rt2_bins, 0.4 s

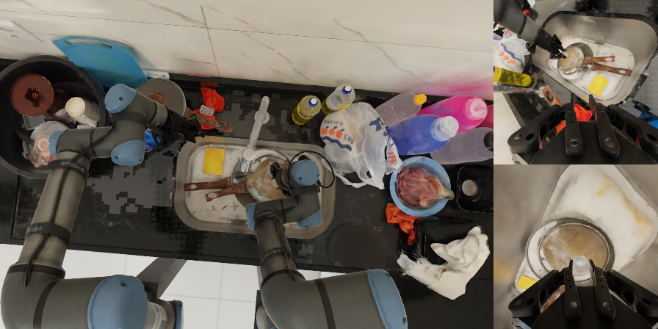R 456 -217 93, -12 17 -98, -82 -57 0, 35. L 581 70 276, -16 -53 -84, -51 77 -38, 31. Camera 456 -100 1331, 5 0 -100, 8 -100 0

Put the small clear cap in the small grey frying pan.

0 128 128 91 128 128 128 255 96 91 61 132 83 49 165
